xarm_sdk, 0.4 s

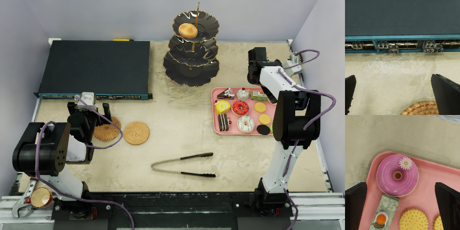R 422 -417 88, 19 -81 -55, -97 -25 3, 81. L 369 299 53, 97 -2 -23, -2 -100 -3, 88. Camera -147 16 954, 47 -2 -88, -2 -100 1
right.set_servo_cartesian([422.1, -417.4, 88.4, 176.7, -56.5, -73.0])
right.set_gripper_position(780)
left.set_servo_cartesian([369.5, 299.3, 53.2, -171.9, -76.4, -9.3])
left.set_gripper_position(850)

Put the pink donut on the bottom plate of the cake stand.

right.set_servo_cartesian([427.5, -437.9, 47.3, 177.8, -56.5, -73.8])
right.set_gripper_position(789)
left.set_servo_cartesian([369.5, 299.3, 53.3, -171.8, -76.5, -9.3])
